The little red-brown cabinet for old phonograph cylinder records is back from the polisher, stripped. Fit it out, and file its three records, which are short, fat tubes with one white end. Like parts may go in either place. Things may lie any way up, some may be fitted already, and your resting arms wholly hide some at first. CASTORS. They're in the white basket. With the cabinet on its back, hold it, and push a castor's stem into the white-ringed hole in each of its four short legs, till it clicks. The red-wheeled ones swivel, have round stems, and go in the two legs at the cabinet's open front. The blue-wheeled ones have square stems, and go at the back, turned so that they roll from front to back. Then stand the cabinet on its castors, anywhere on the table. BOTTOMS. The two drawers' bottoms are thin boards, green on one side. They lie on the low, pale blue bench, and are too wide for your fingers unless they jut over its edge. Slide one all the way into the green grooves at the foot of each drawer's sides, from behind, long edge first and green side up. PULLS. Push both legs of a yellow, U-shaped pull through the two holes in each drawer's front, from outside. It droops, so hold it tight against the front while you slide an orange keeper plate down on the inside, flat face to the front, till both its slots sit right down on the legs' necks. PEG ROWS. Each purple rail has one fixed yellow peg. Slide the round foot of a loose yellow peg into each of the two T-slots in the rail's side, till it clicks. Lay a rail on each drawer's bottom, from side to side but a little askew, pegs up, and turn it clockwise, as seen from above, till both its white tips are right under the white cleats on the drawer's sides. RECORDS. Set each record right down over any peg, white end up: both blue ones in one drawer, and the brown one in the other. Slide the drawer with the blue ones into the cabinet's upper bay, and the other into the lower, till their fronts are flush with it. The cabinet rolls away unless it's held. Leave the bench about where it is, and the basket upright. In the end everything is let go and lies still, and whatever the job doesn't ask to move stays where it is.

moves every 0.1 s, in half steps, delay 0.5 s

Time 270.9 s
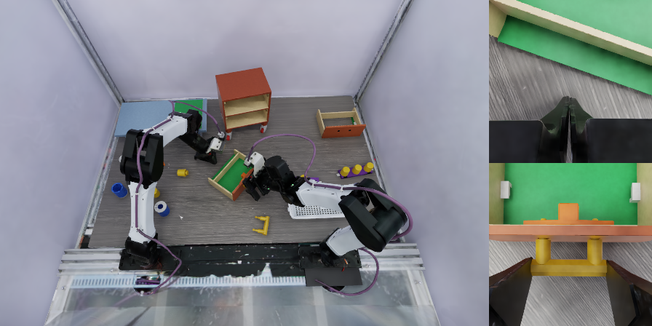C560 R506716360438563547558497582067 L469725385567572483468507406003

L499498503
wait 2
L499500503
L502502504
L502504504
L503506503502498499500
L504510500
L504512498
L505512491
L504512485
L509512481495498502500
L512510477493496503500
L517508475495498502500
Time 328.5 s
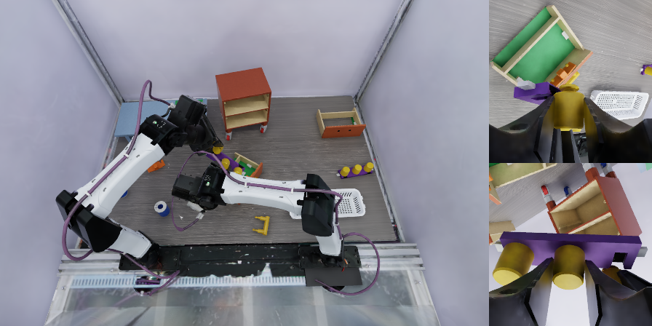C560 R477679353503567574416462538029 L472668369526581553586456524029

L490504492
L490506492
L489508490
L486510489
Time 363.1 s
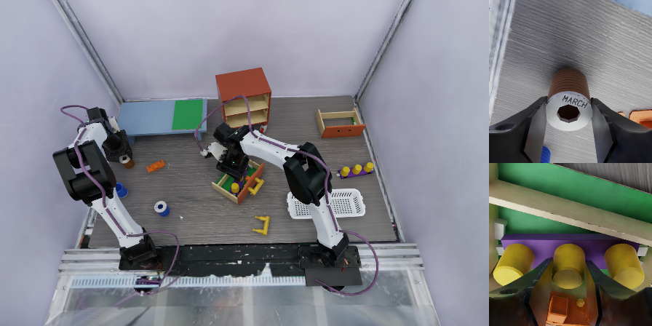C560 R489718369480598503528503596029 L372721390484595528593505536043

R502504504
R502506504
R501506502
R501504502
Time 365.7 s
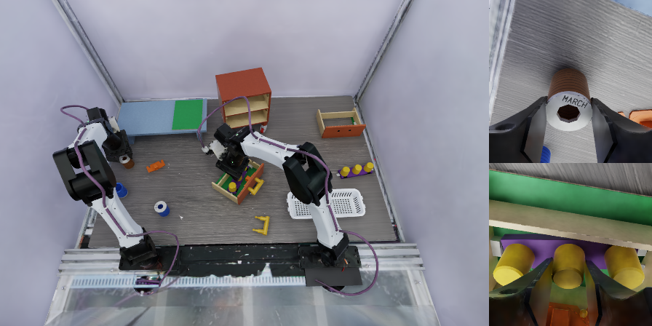C560 R489720371478597507540503591029 L372721390484595528593505536043

R515504493496530495490
R516504491496526495490
R514504492496520495490
R514504492496516495490
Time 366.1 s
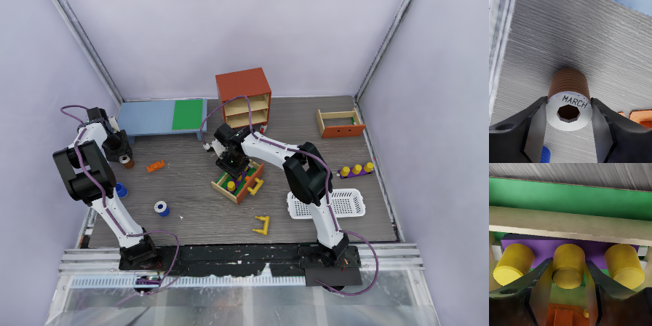C560 R489720371478597509549503587029 L372721390484595528593505536043

R512504492496514495490
R512504492496512495490
R512504492497510497490
R509504491497506497490
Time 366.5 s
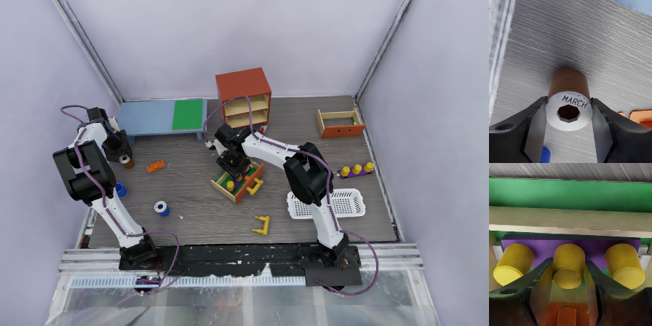C560 R490720371479597511556503583029 L372721390484595528593505536043

R510504493
R508504494
R506504495
R506504495
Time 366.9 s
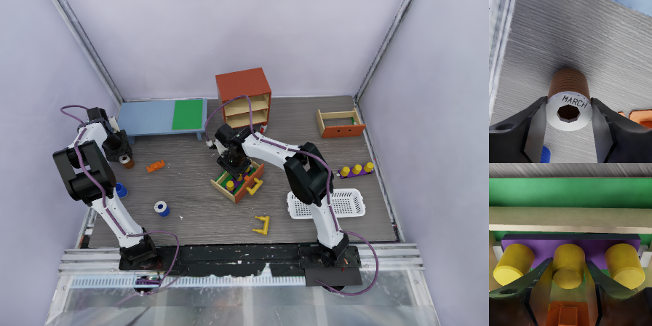C560 R490720371480597511560503580029 L372721390484595528593505536043

R506504495
R505504496
R503502497
R503502497
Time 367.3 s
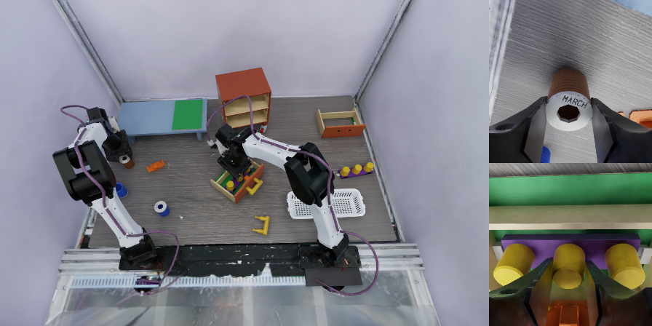C560 R490720371480597512562503578029 L372721390484595528593505536043

R503502497
R503502497
R503502497
R503502497
R503502497
R503502497
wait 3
R502502499499500498514
R502502499499500498513
R502502499499500498512
R488496512504500505500
R477494521510500508500
R475492522510500508500
R477492521510500508500
R483482516507500506500 L503474492496500500490
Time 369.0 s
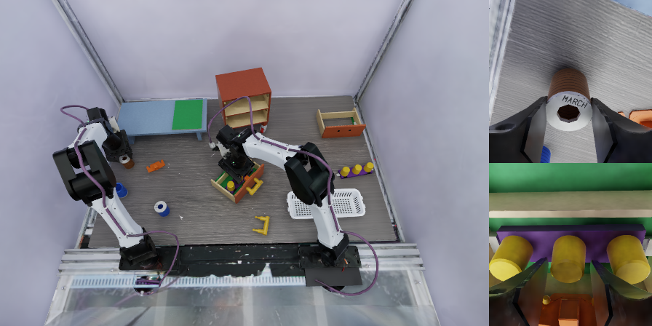C560 R493721368484598507562504578040 L372721390484595528593505536043

R490472511 L507446486493500499490
R494462505501500502500 L515422476492500497490
R501458497497500499500 L524404470493500499490
R506458493 L536404453
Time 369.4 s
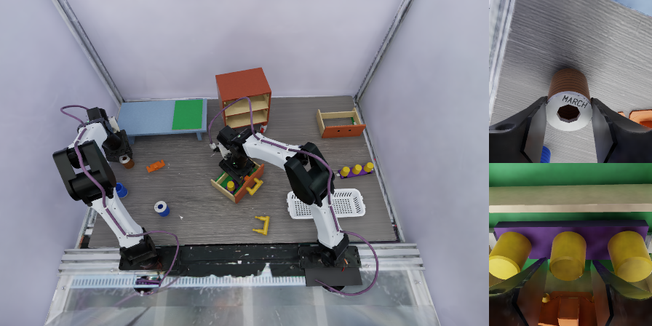C560 R493721368484598507562504578041 L372721390484595528593505536043

R507460490 L547408444
R507464490 L549422443498498501490
R505464491 L560434442
R505462491 L566448437496496500490
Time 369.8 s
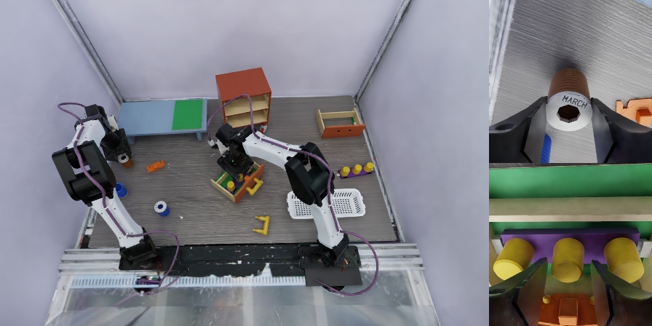C560 R491718370481598510562504578041 L373716389485596525593505536043

R504464489 L564462438493494499490
R506454489497500497500 L572468441494492501490
R507442490 L577472447496492500490
R505438491497500497500 L575482453496492500490
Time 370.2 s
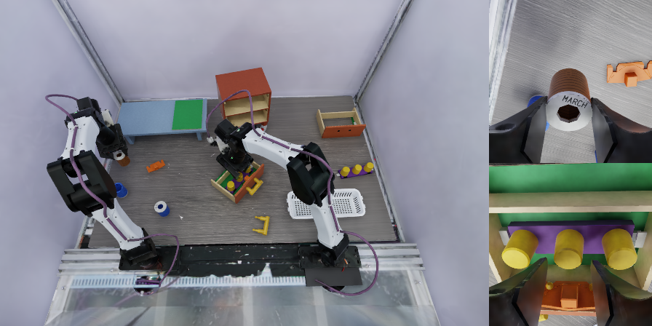C560 R491714370482598509562504578041 L377701383485595527593505536043

R505438491 L580488457496490500490
R506440489495500498500 L583498460496488502490
R506448489495500498500 L582504463495488502490
R502454495495504504500 L584506462495488502490
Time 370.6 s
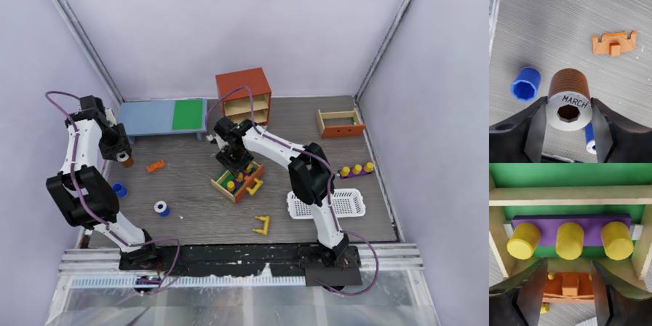C560 R491710370483598509562504578041 L387693376484595528593505536043

R498456501496506511500 L581506466496488502490
R493456508496510515500 L577510465496488502490
R496460515496514521500 L578510465495488502490
R500464520497518528500 L579510466495486504490
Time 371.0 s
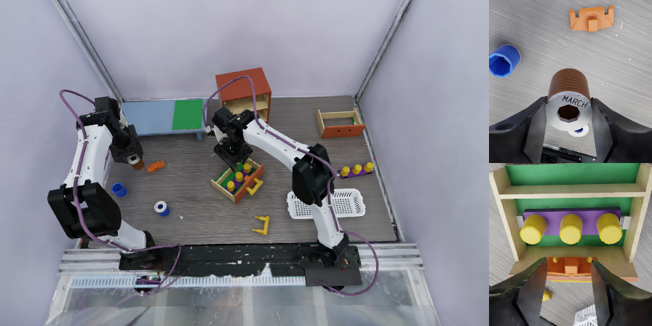C560 R490700372481598511562504578041 L400689371484594529593504537043

R502472519497520532500 L577510467495486504490
R500464524501520537500 L578510465495488504490
R492448530507520541500 L575510462495488504490
R485436535513518543500 L571508463496488506490
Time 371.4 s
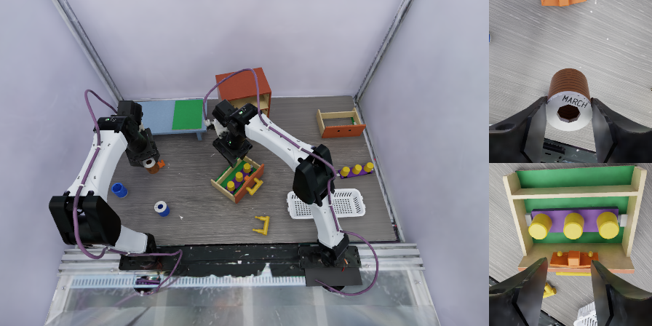C560 R489694373476596512564507577041 L414689367485594529593503537043

R488438532512520545500 L572508465498488505490
R494444527509520544500 L574508469498490505490
R500448524506520543500 L572506474499490507490
R499444527508520542500 L576506479499492507490
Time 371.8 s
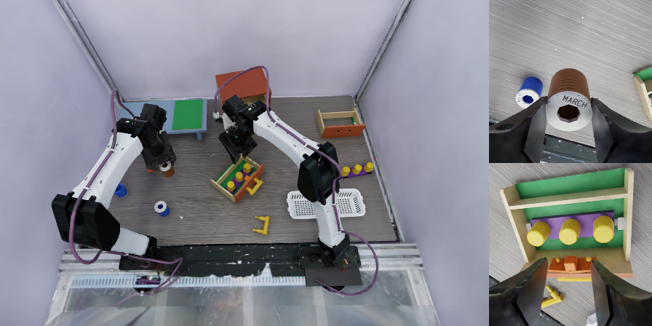C560 R492695377468594511571516569041 L428689364485595529593503537043

R497442528509520544500 L580506488499494507490
R495442524508520542500 L580506492501496506490
R498442525508520542500 L581510499502496505490
R499440527508520542500 L580514503503496507490
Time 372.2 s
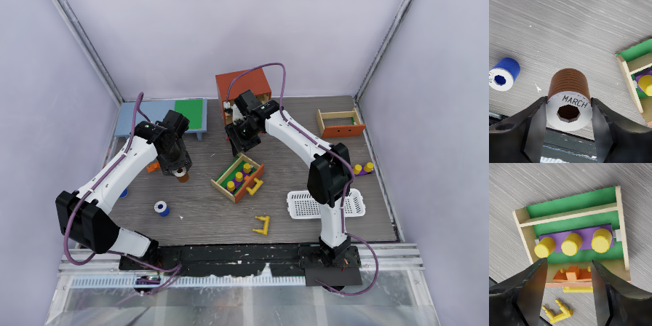C560 R494692381455588518575526560041 L441689358486595528593503537043

R501442526510518542500 L582516507503496507490
R501440526509518540500 L581522518503496507490
R501438526510518542500 L580526525503496507490
R500438524510518542500 L574530532503496507490
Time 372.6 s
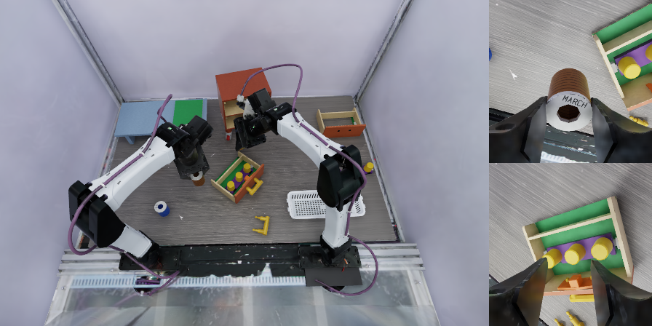C560 R497690385445580524577538551041 L455690356487595528594502535043

R506436528511522543500 L562532531503496507490
R510430533511524548500 L552536527504496505490
R512426536512526551500 L537536523504498505490
R514422540514528555500 L531536521506498504490
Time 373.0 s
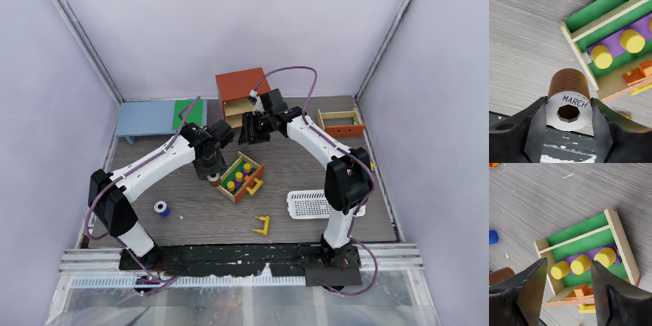C560 R500688389437571531577549541041 L469692356488595529594502533043

R513420538514528555500 L523534518508498503490
R513416538516528554500 L520534515508500503490
R515414537516530554500 L510532508506500504490
R516414536514530555500 L502538504503500507490
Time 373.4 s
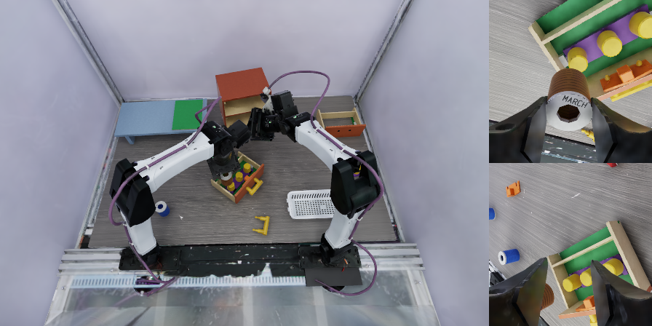C560 R503687392431561540573562531041 L478697360487595527594504534043

R520414535514530555495 L495538498500498511490
R523416536513532553495 L494534496500498511490
R526418534513534553500 L494528496500500511490
R529418535512536551500 L493528494499500512490
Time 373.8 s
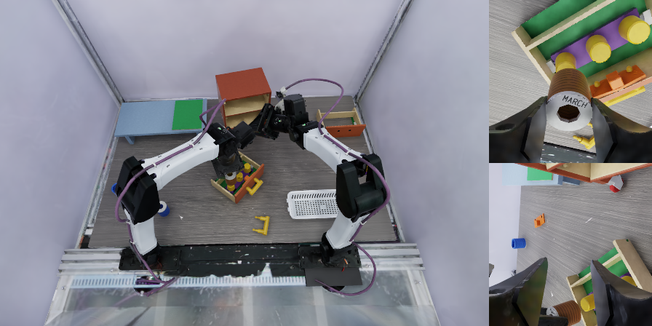C560 R508684397428546552562576518041 L481700362488595529594501534043

R532420536514538551500 L494526496499500512490
R536420536514540551500 L494526496499500512490
R530430528515530537500 L494524496500500511490
R529436526514528535500 L494524496500500511490
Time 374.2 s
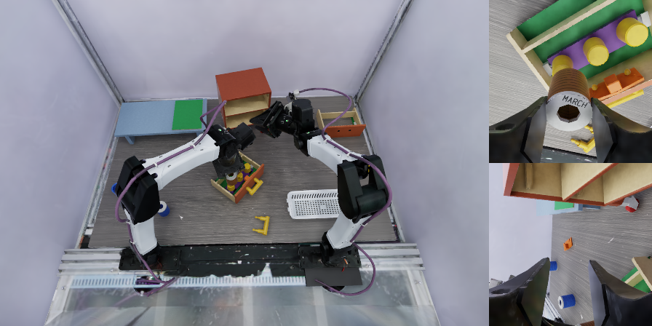C560 R511682401429531563546588508036 L482702362489595529594501534043

R527442525512528532500 L494522496500500509490
R526454523510528531500 L497516497499498507490
R521466517508522523500 L496508500
R517478514508516518500
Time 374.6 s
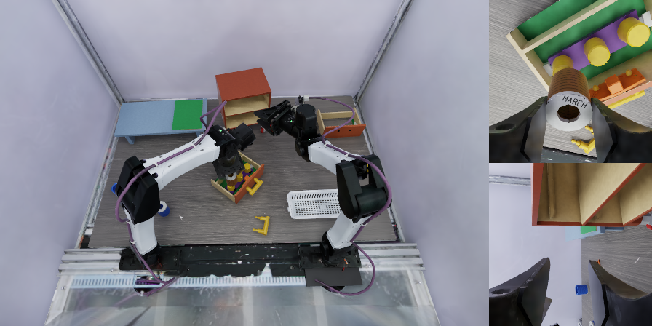C560 R513678405435518574528596501036 L482702362488595529594501534043

R515492513507514515500 L500496500
R514504511506512513500 L500496500
R511512510503512512500 L502496499
R510508508504512509500 L502496499
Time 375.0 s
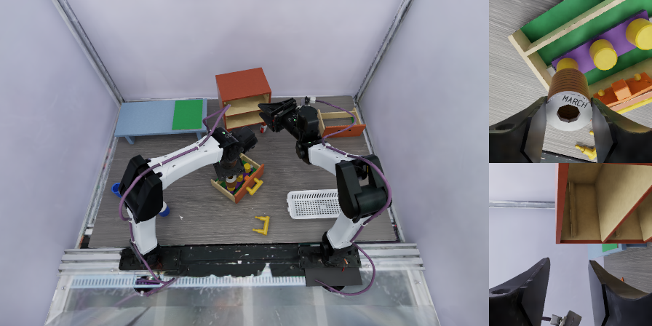C560 R516674408442508581514599500036 L481705361485595528594505534043

R510496507505510506500 L502496499
R506488504507508506500 L502496499
R503488503508506503500 L500496500
R503490501508504503500 L500496500
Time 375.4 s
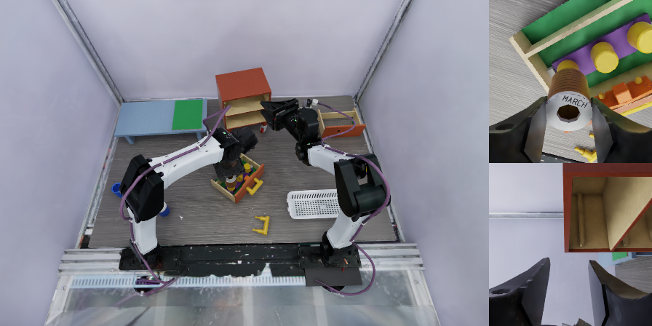C560 R517674409446504584508600500036 L481706362484594529594506535043

R503492501507504501500 L500496500
R500496500 L500496500
L500496500
L500496500
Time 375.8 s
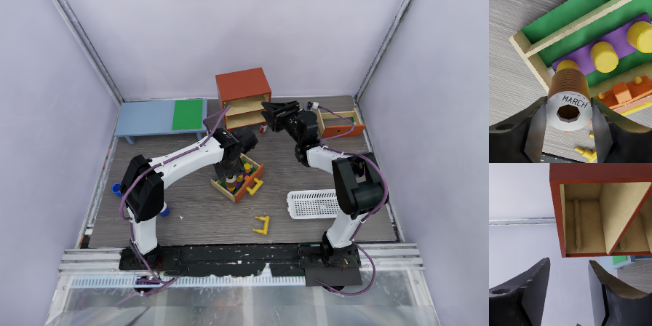C560 R518675410448504585505600499036 L481706361484594529594506535043

R497502497 L500496500
R497502497
hold
hold
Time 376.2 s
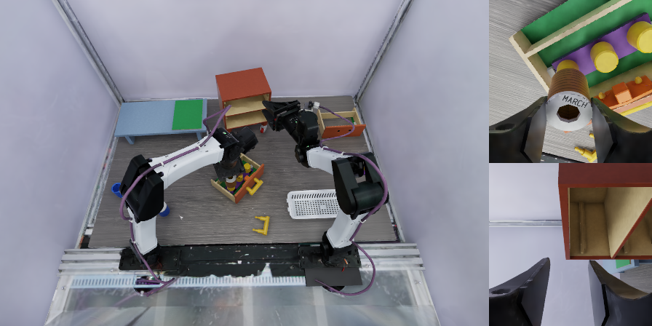C560 R519674410450501586504600501036 L481706361484594529594506535043

hold
L503500501
L503504503502500499490
L503506503
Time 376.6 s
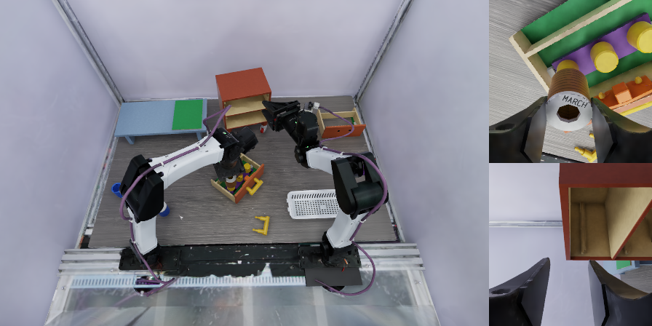C560 R519674410450500587504600502036 L481706361484594529594506535043

L503510503503500497490
L503514501
L503518501
L500514500
L499516498500500500490
L497514497
L499508498
L499506498
L499506498
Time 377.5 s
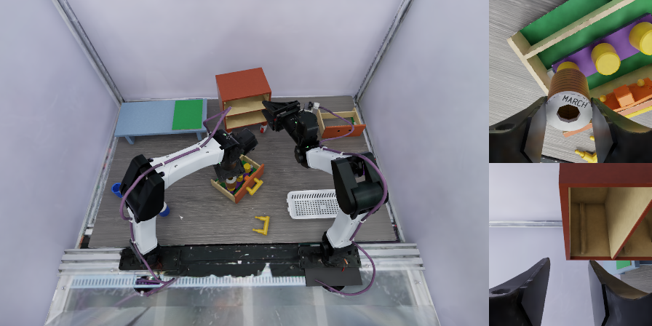C560 R519674410450500587504600502036 L481708361484594529594505535043

L499506498
L499506498
L499504498
hold
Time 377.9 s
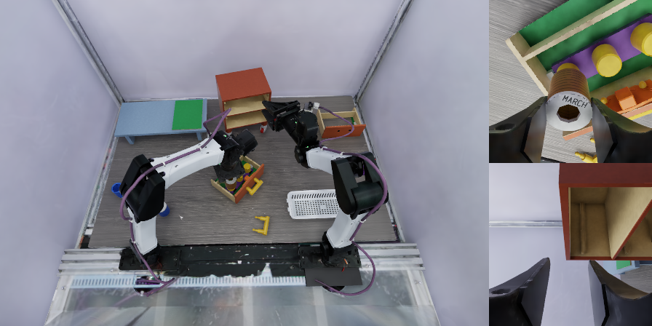C560 R519674410450501587504600502036 L481709361484594529594505535043

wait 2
L503510501
L503520503502500499490
L504526505
L504528505
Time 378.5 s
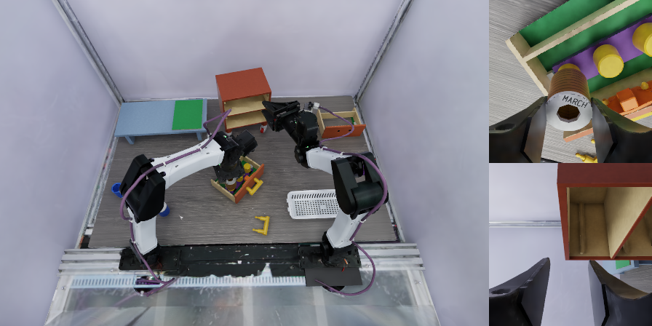C560 R519675410450501587504600501036 L481709361484594529594506535043

L507524506
L504524505
L501524502
L498528501
L497526499497500503490
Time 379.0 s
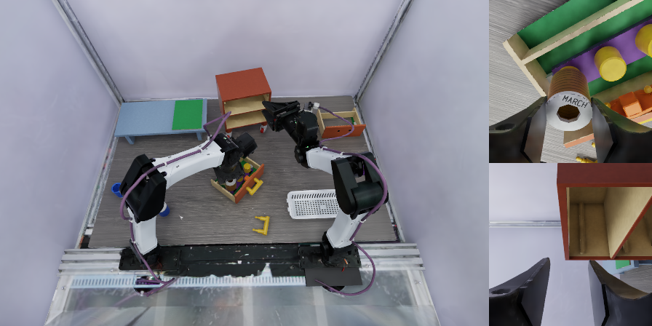C560 R519675410450501587504600501036 L481712361484594529594505535043

L500518500
L501514502
L501512502
L501512502
